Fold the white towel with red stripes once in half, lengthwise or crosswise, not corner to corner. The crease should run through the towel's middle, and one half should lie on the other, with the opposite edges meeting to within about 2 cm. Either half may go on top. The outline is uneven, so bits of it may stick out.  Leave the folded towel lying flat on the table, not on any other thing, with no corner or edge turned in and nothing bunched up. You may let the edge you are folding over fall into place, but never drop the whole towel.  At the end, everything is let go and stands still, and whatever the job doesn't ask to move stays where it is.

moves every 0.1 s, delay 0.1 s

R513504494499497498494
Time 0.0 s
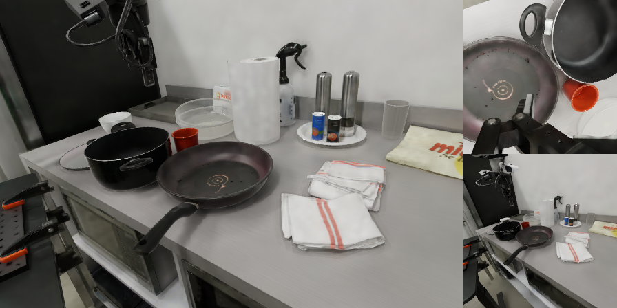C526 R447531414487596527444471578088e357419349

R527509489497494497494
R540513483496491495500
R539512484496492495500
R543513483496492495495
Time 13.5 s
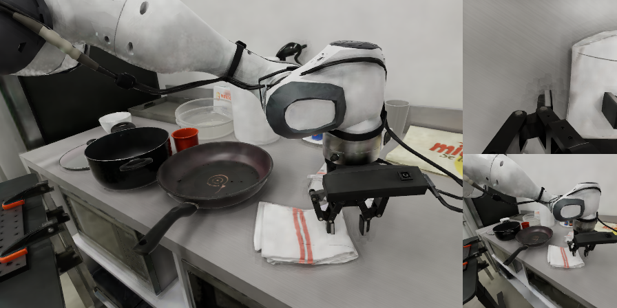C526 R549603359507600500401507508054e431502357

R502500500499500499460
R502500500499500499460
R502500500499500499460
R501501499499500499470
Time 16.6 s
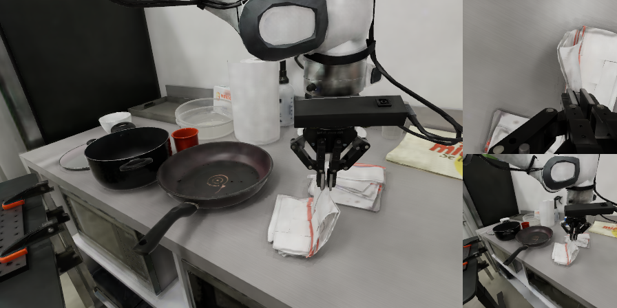C526 R538576360501600499402501518009e424470360

R498494503
R499496502
R499498501
hold
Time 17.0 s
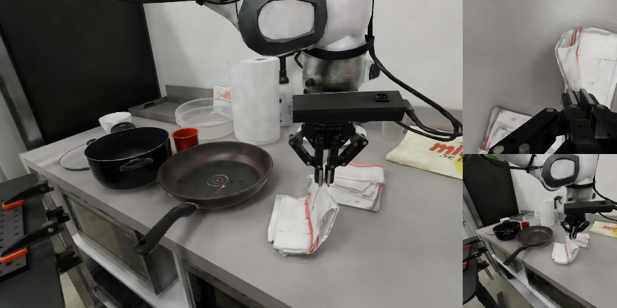C526 R537574361500600499402500518009e424469360

hold
hold
hold
hold
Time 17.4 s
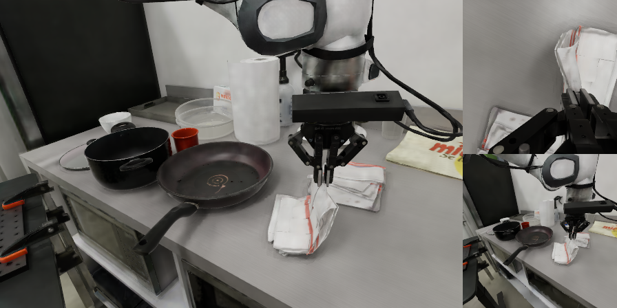C526 R537574361500600499402500517009e424469360

hold
hold
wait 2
R492505502499502493491
R490505502499502492491
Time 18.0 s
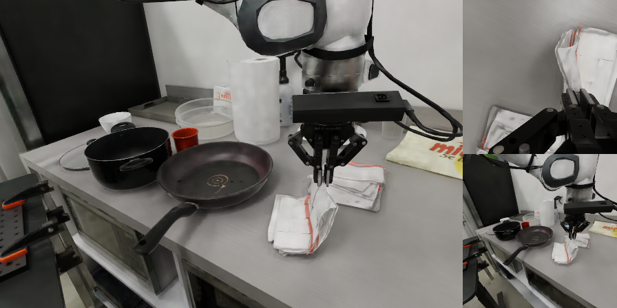C526 R537575361501600500401501517009e423467361

R476509504498503487491
R465508506497504482491
R455508506496505479491
R446508506496506477491
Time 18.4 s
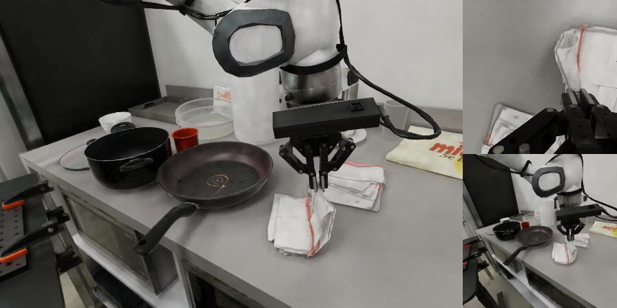C526 R534579363518598498403518517009e419460364

R441506506497507477491
R441507505498507477491
R444508504498506477491
R450512503498506479491
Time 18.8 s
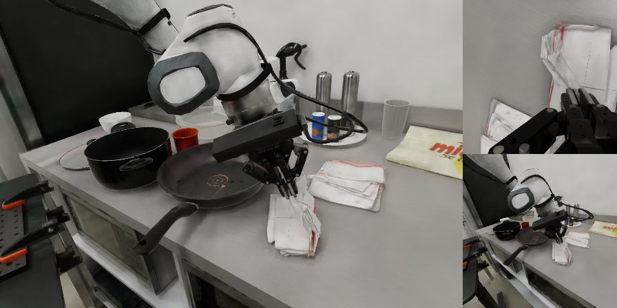C526 R520583365541591494411541520009e412452369

R457514503499505482491
R471510503499504487491
R482512502500503491491
R490512501500503493491
